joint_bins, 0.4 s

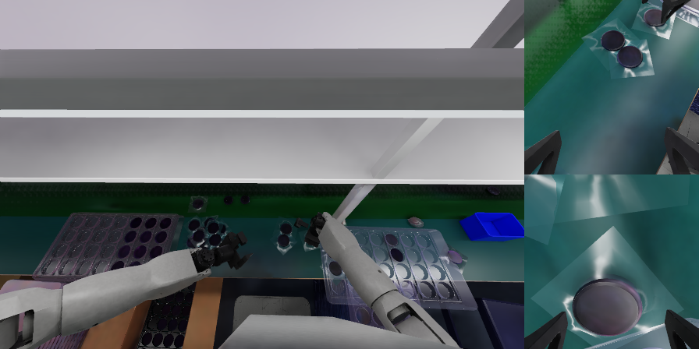R joints -5 -17 28 68 48 -40 57, 446 -187 35, 1 1 -100, 91 -42 0, 79. L joints 20 61 -80 -105 40 7 -4, 350 143 194, 41 -59 -70, -82 -58 0, 84. Torso joints -30. Base. Camera 164 59 1012, 56 2 -83, 2 -100 -1

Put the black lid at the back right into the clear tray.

129 129 128 128 129 129 128 225 128 128 128 128 128 128 128 239 128 128 128 128
